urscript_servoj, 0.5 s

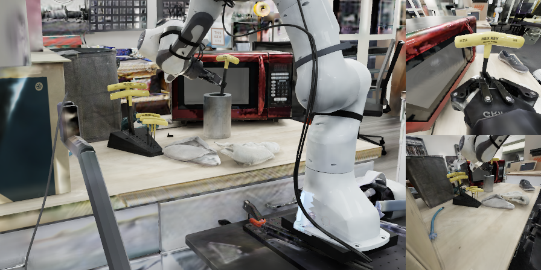R joints 24 28 -13 -98 -55 99 -57, 635 -85 192, 0 -88 -47, -100 0 0, 13. Camera -737 744 415, 85 -47 -25, -48 -88 0
servoj([0.4134, 0.4894, -0.2308, -1.7087, -0.9594, 1.7364, -0.9868])
rq_move(218)

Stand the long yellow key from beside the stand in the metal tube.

servoj([0.4126, 0.4905, -0.2292, -1.7092, -0.9576, 1.7359, -0.9874])
rq_move(149)
